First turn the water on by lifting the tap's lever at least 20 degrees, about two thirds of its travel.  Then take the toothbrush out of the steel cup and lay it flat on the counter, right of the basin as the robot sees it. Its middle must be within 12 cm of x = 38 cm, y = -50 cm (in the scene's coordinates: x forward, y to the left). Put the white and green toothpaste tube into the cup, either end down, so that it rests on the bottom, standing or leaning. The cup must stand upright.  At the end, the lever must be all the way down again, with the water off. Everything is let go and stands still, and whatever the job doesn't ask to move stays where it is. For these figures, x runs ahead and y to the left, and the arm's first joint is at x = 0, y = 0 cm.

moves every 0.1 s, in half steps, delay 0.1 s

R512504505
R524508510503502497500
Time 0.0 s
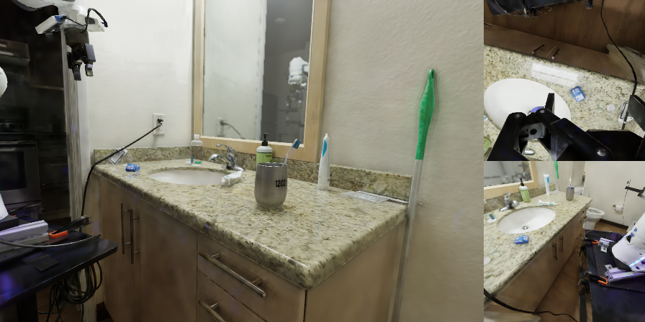C508 R361465484511599501418508557088e326404367

R557522525507504496489
R590534538510506493489
R630552552514508490479
R658564563515510487489
R671570567516510485477
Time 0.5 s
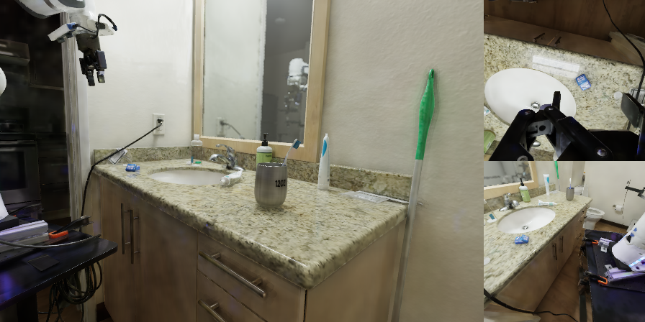C508 R376470491514599508421506561066e328402373

R676572570516508485487
R675570572516508485477
R673570573516508485487
R673568573516508485476
R674566575516508485485
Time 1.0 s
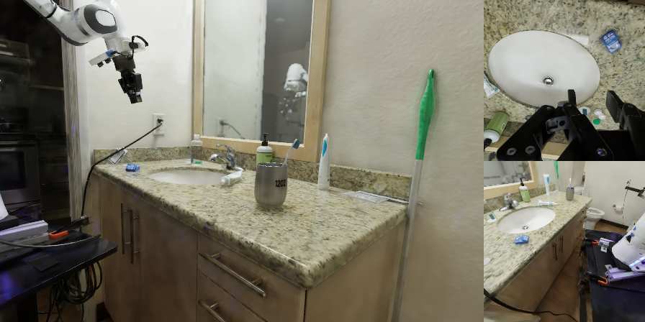C508 R407483504524595519426505567041e337399389

R677562578516508485475
R680562581516508485484
R681562585516510485480
R683564586516510485487
R681564587516512485492
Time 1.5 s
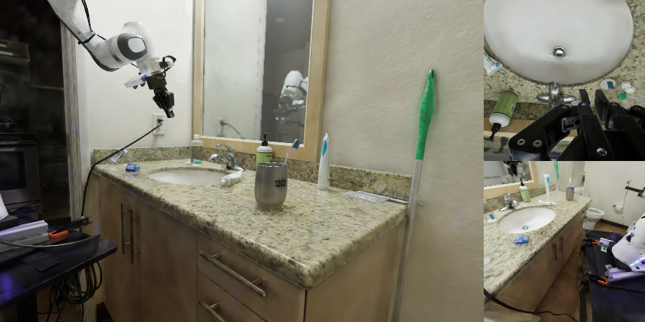C508 R437495517533590529431503572011e352400408

R682566589518512484500
R668560583517512487500
R653554576515510487500
R617540560512508490500
R589526547508506491500
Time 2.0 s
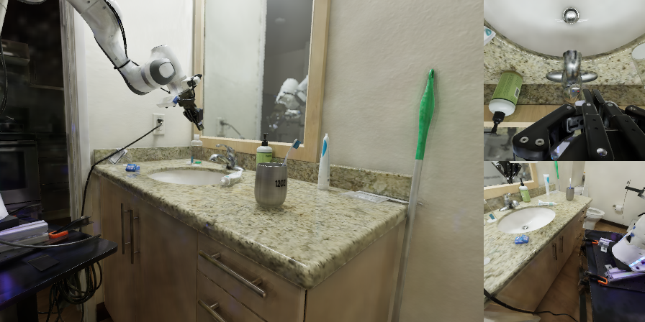C508 R465506529542584535435500576008e368408425

R554510530505504494500
R532500518
R519494509
R513494502
R510496499
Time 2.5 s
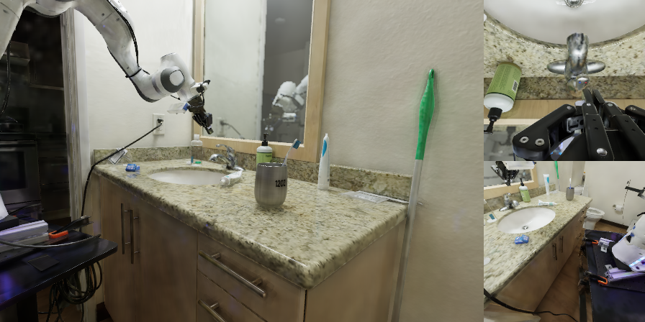C508 R470508533543583536436500577008e373413430

R510498499
R508500498
R506500498
hold
hold
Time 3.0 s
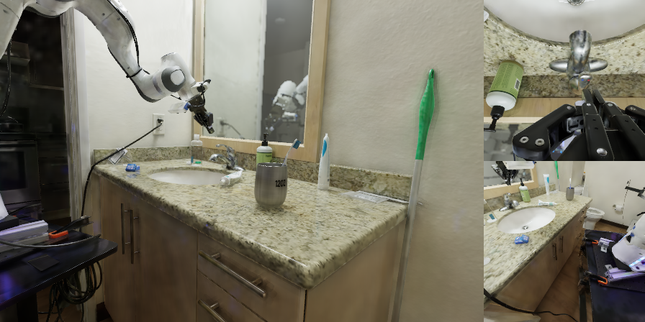C508 R472508533544582535437500578008e373413430

hold
hold
R499522504
R500544506
R502580508
R505608509
